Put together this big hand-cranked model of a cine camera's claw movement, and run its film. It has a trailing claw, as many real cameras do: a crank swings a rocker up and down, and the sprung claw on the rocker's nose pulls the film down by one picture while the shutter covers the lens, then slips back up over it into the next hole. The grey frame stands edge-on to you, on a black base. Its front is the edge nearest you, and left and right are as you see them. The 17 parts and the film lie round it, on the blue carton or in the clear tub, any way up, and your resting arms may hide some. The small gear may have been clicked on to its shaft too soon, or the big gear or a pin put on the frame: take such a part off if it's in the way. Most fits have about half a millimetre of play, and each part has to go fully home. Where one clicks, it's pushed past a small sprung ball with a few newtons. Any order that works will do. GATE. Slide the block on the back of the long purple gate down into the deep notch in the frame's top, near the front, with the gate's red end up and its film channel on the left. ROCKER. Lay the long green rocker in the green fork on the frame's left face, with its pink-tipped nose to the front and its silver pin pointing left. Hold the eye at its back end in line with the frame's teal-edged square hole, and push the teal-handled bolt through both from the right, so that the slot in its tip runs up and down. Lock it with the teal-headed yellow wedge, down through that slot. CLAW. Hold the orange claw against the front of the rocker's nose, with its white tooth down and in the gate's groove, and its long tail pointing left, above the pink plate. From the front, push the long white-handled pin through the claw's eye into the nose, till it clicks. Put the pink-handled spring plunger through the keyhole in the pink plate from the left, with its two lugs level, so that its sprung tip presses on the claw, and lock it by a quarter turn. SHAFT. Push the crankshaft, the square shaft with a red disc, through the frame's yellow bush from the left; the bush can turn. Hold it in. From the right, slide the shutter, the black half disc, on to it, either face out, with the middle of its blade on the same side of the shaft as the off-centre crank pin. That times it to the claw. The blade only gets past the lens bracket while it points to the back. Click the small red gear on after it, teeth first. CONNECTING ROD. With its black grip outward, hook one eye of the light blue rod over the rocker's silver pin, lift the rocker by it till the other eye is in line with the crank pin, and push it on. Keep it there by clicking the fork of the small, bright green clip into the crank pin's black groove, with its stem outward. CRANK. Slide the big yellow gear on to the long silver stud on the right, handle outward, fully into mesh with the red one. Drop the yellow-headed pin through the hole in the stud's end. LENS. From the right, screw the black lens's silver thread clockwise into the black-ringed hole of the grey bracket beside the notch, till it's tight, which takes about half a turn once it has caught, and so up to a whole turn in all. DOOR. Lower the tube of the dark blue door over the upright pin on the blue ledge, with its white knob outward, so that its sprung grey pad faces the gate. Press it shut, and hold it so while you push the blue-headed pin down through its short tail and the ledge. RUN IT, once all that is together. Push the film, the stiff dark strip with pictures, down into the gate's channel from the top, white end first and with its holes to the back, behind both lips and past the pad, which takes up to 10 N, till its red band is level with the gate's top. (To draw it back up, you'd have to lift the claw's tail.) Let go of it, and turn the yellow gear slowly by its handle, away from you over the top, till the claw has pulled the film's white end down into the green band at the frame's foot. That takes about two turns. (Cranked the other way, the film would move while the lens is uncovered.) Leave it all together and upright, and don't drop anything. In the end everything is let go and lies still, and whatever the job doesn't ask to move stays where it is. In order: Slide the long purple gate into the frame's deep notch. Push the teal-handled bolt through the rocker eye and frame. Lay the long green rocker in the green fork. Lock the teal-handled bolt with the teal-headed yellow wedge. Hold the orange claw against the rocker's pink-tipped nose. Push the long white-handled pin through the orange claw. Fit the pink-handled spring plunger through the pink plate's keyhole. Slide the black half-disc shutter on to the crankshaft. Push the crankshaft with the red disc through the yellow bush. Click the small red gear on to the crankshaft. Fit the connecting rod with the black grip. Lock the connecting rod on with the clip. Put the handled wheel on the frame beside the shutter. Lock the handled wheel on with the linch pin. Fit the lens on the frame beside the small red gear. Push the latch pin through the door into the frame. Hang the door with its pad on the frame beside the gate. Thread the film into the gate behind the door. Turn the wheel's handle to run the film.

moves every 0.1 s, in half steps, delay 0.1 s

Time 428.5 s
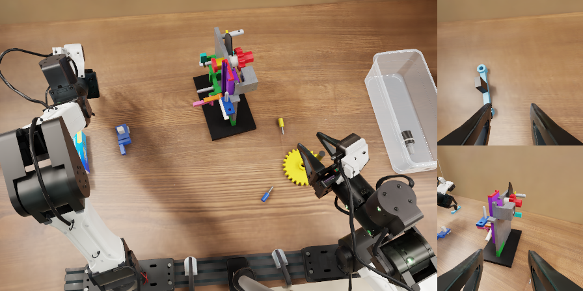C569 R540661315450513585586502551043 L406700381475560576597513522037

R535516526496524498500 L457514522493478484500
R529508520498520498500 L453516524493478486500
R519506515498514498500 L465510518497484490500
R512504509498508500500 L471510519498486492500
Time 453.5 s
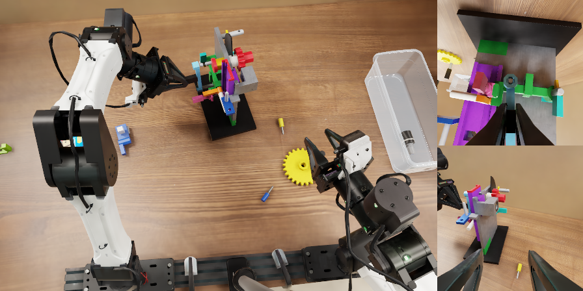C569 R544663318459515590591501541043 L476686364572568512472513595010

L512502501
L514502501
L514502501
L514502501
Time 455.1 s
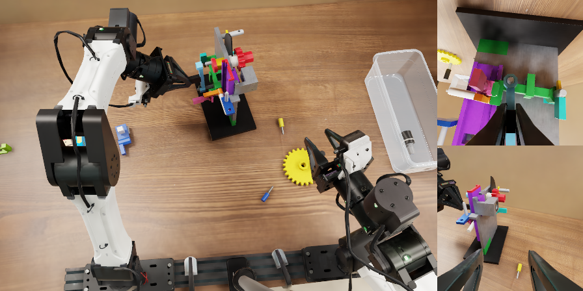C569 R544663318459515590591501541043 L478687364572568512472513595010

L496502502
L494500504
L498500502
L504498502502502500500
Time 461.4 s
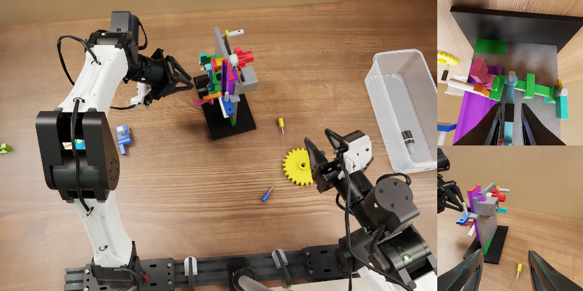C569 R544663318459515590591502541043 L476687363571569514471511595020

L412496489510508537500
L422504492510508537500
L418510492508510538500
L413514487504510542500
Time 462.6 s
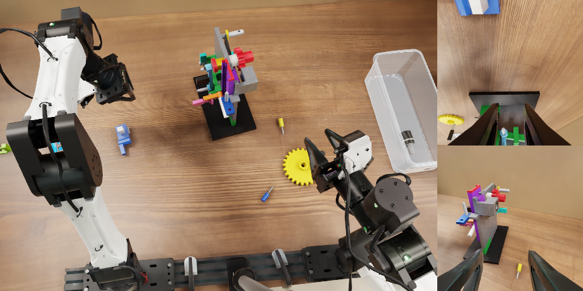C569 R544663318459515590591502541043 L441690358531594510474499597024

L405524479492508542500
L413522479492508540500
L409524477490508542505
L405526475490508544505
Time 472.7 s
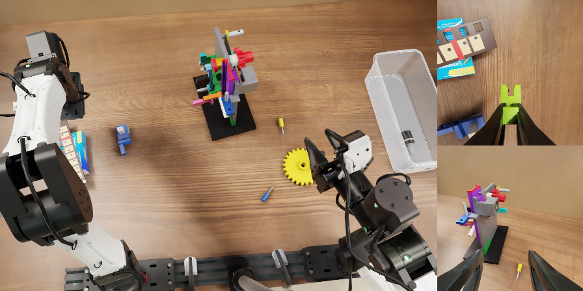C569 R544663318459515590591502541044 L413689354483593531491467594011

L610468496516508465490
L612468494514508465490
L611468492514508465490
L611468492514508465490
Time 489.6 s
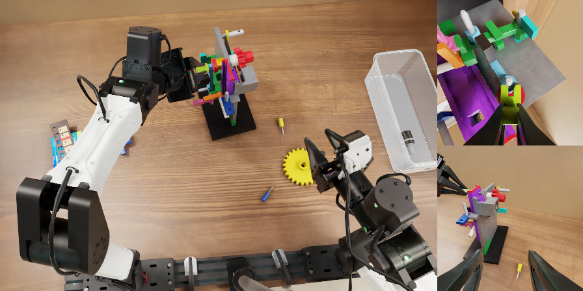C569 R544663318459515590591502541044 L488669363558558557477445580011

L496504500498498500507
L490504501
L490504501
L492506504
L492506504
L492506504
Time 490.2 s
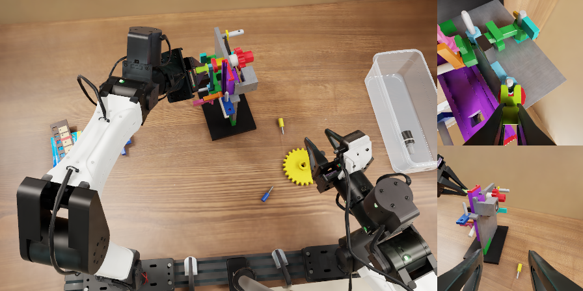C569 R544663318459515590591502541044 L487670363558559556476446581012

L492504504
L492506504
L492508506
L492508506
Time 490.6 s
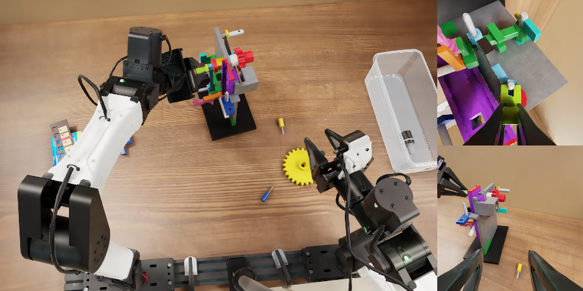C569 R544663318459515590591502541044 L487670363558559556477446581012

L494508506
L492510508
L489512509500498500500
L489512509
L492510508
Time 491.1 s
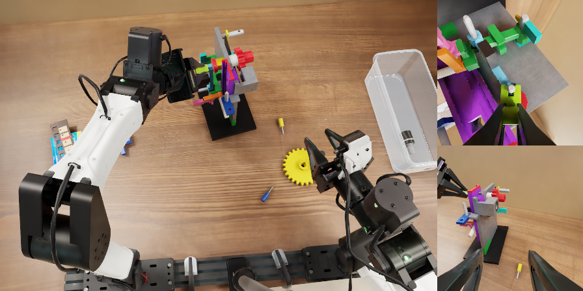C569 R544663318459515590591502541044 L487671364558559556476447581012

L492506506
L492504504
L492504504
L492504504
L492504504
L492506502
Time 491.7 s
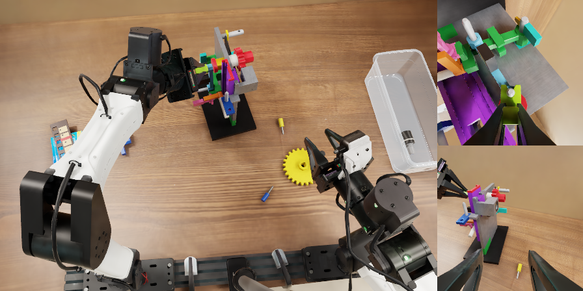C569 R544663318459515590591502541044 L487671364558559556476447581012

L494506502
L494506502
L494506500
L494506500
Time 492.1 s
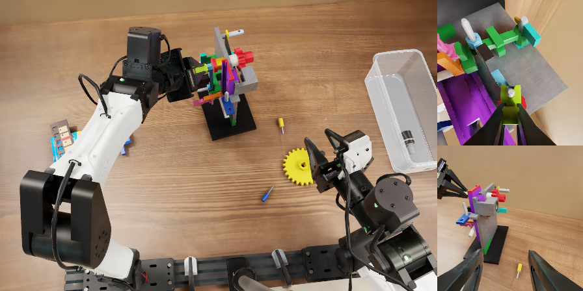C569 R544663318459515590591502541044 L487671365558559556476447581012

L496506500
L496506500
L496504500
R515524491490510493500 L498502500
R531550482481520489500 L500498502500500500500
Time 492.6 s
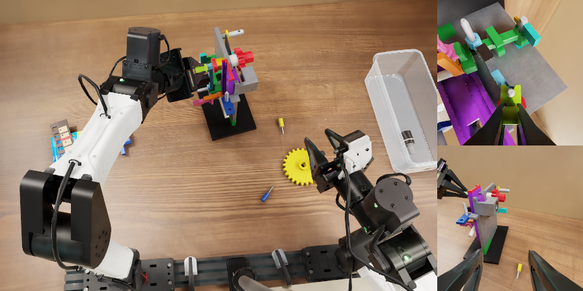C569 R545665318460518590591501541044 L487671365559558556476447581012

R531534488486518491500
R524528495486524495500 L500498502500500500514
R512544497476526497500 L500498502500500500511
R508562494468530496500 L502500500500500500505
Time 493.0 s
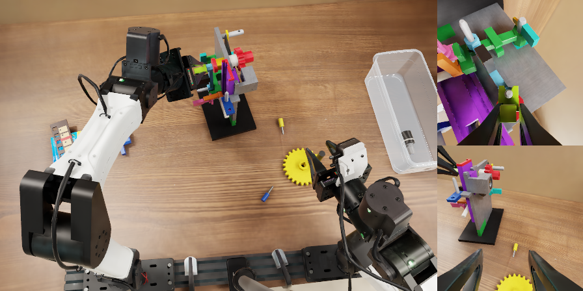C569 R545674314465532588593500537044 L486672365558559557475446581023

R516564501466538496500 L504498498
R518562503466542498495 L506498498
R516560503468542498495 L506498498
R514560503468540500500 L491482482
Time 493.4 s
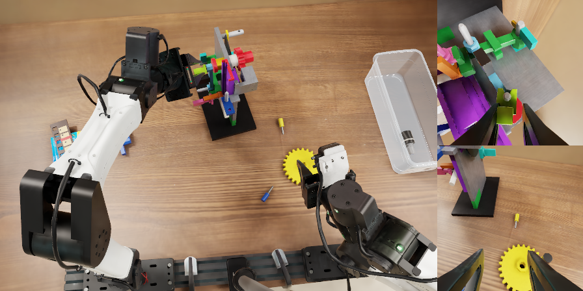C569 R545689313479554582597500525039 L486672365558559557475446580022

R510558503470540502500 L476468467
R516560507476536505500 L464464454507506510500
R520564509482534503500 L463458450517512519500
R518548509490526503500 L474470457517512519500
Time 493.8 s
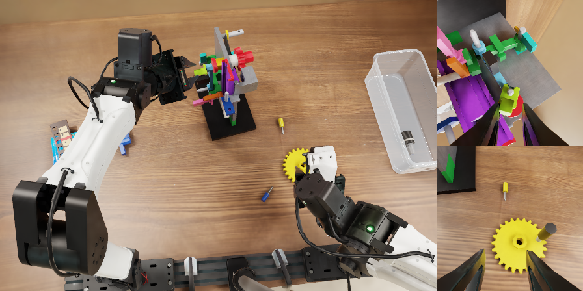C569 R546699314492566575600503508039 L481668361556561557478445580022

R528568505486522495500 L480486457519516527500
R530574508488520495500 L480496453520516533500
R526560501490514493500 L476494453526516539500
R518540493490506493500 L478490455530516542500
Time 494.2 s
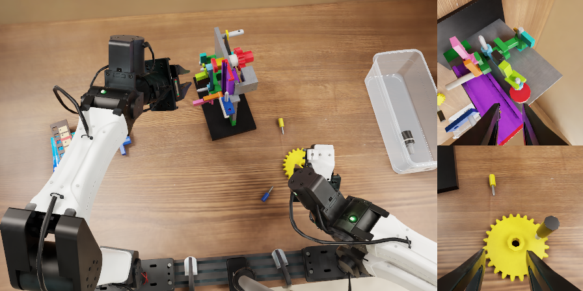C569 R549709315501570571600501497039 L478667355551562559491435576022

R508516494 L478492457532516544500
R506510496 L482496457530518544500
R506510496 L484496459530518544500
R506510496 L484494461532516544500
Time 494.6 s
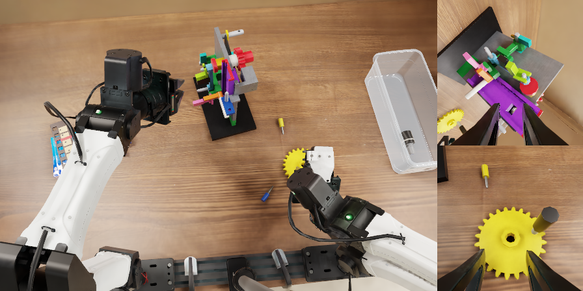C569 R549709315502571571600501497039 L476665349544563564511425566022

R506510496 L486494461532516544505
R504508496 L484492465534516544505
R502504498 L484492465534516544506
L482494465532516546500
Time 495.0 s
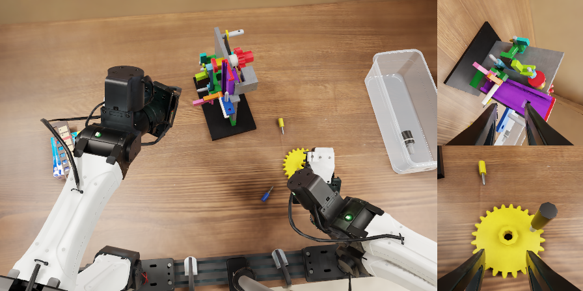C569 R550710315502572570600500496039 L474664343537560571531420552028

L484494465532514546500
L484494465532514546500
L482494465532514544505
L480494465532514544505
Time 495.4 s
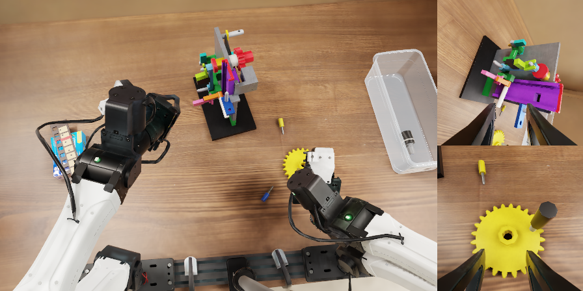C569 R550711315502572570600500496039 L473663338531556577551422536032

L482496465532514546505
L484496465532514546500
L484496465532514546500
L482496467530514546500
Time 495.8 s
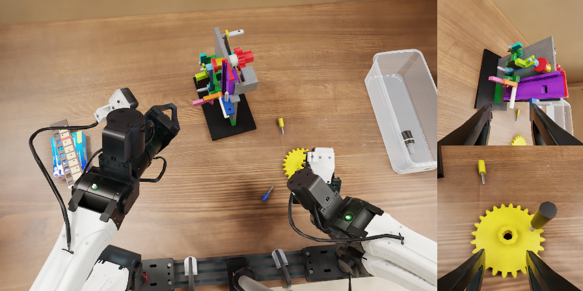C569 R550711315502572570600500496039 L471662332526548583568429520037

L482498467530514546505
L484498467530514546505
L486498465530514546505
L486498465530514546500
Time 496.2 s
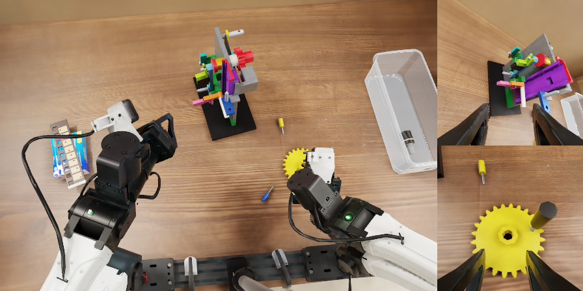C569 R550711315502572570600500496039 L469661326524540588582443504042

L486498467532514546500
L486498467530514548500
L486498467530514548500
L484500467530514548500
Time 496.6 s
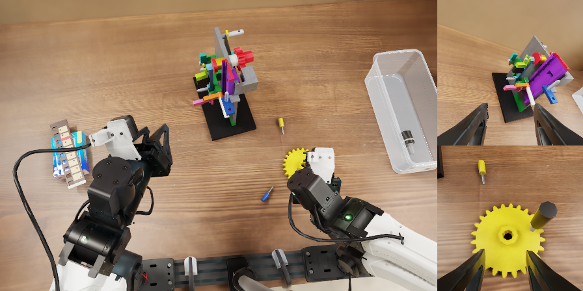C569 R550711315502572570600500496039 L467659321523529593591461490043

L489504477520510535500
L493504478518510533500
L493506480516510531500
L493504478517510529500
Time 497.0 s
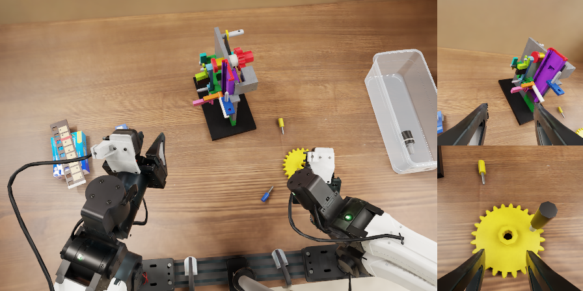C569 R550711315502572570600500496039 L466659317523521595596478482043

L497508484509508520500
L501512484509510520500
L499512482509510520500
L499510480511510523500
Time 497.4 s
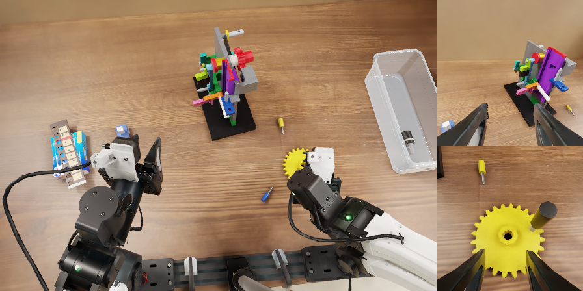C569 R550711315502572570600500496039 L464658314523517596597489479043

L501508480513512523500
L505510484507510516500
L507512490503508512500
L508512494500506506500
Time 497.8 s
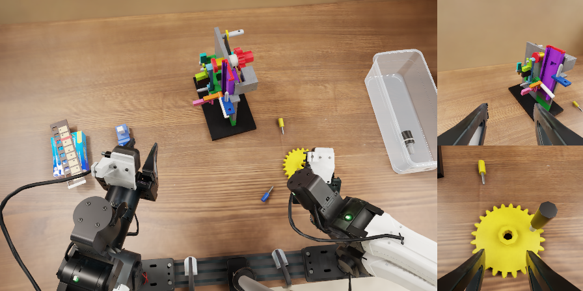C569 R550711315502572570600500496039 L464658312524514596597498476043

L506512494500506504500
L506510494
L506510494500506502500
L504508496
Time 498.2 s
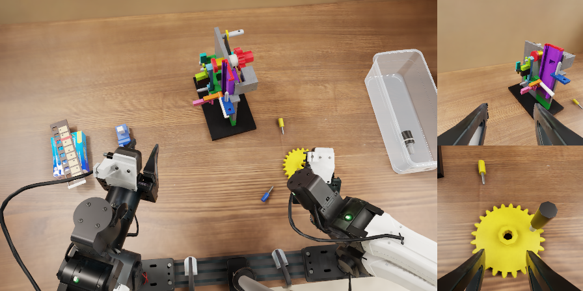C569 R550711315502572570600500496039 L464659312525514596597499475043

L502506498
hold
hold
hold
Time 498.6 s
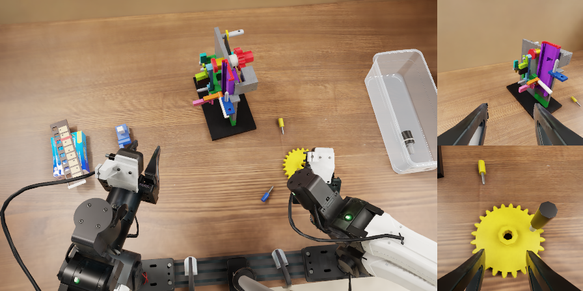C569 R550711315502572570600500496039 L465660312526514595596499473043

hold
R501510512500500502500
R503520522498500504500
R505528520494498500500
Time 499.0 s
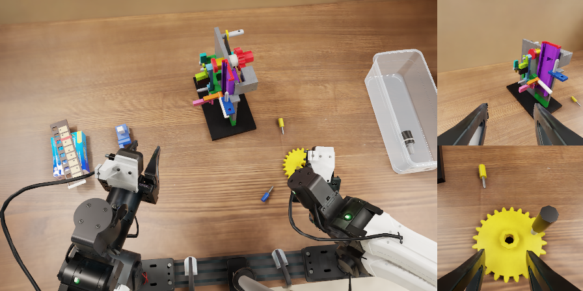C569 R550711318502570572600504493039 L464660312526514595596499473043

R501530512492492498500
R497524510492490498500
R498520508494492498500
R496516504494492498500
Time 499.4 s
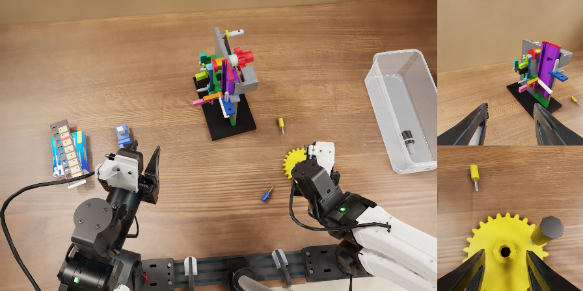C569 R551714321503571570600503493039 L464660312526514595596499473043

R496514504496492498500
R496514506496494500500
R496514508498494500500
R498514506496494498500
